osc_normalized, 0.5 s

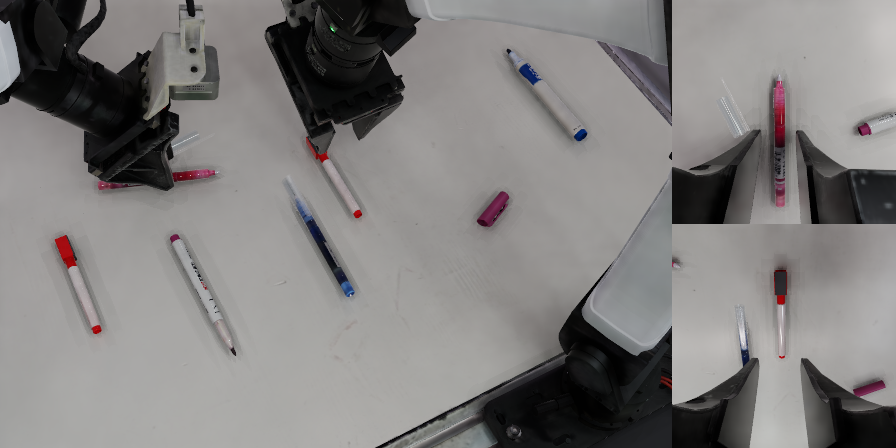R 302 -202 92, 37 0 -93, 0 -100 0, 34. L 383 -52 30, -20 -61 -77, -95 32 -1, 29. Camera -116 13 703, 46 -23 -86, -45 -89 0

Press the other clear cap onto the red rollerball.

[0.000, 0.000, 0.000, 0.000, 0.000, 0.000, 0.18, -0.005, -0.004, -0.064, 0.000, 0.000, 0.000, 0.31]
